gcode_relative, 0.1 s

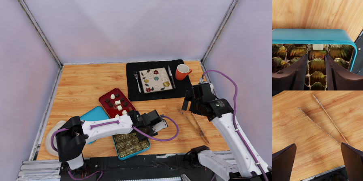R 229 -304 184, 55 -23 -80, -35 -94 3, 84. L 134 -32 74, 10 -30 -95, -95 -30 -1, 33. Camera -99 23 874, 55 -3 -83, -5 -100 1

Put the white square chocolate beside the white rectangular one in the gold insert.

T2 G91 G1 X11.2 Y9.1 Z-1.1 A0.3 B0.4 C-0.8 S31.2
